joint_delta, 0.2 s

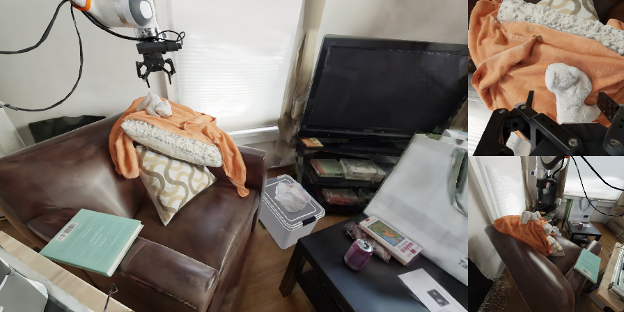R joints 18 35 -1 -73 -2 114 -34, 728 215 563, 13 -2 -99, -77 63 -11, 89. Camera 36 -416 752, 80 30 -52, 38 -92 5

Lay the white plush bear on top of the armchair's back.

R524593524641517466482500
